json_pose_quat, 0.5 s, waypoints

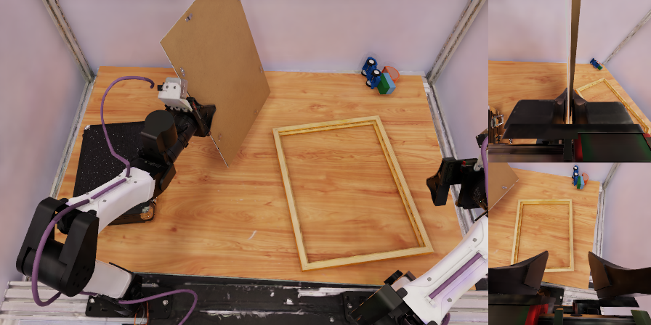R 209 -399 261, 86 9 -50, 11 -99 1, 89. L 416 120 233, 92 -40 -4, -37 -87 32, 6. Camera -171 12 950, 51 3 -86, 2 -100 -2
{"right": {"position": [0.209, -0.399, 0.261], "rotation": [0.024, -0.865, -0.052, -0.499], "gripper": 0.089}, "left": {"position": [0.416, 0.120, 0.233], "rotation": [0.250, 0.721, -0.030, 0.645], "gripper": 0.006}}

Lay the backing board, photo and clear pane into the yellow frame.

{"right": {"gripper": 0.090}, "left": {"position": [0.401, 0.091, 0.280], "rotation": [0.406, 0.685, 0.042, 0.604], "gripper": 0.000}}
